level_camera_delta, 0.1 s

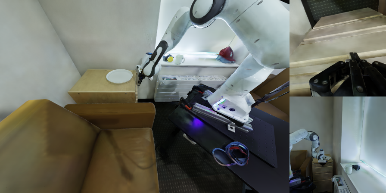R -37 560 708, -26 97 4, -14 0 -99, 0. Camera 682, 4 72 69, 100 -5 0

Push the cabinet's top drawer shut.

R525472507500500501499
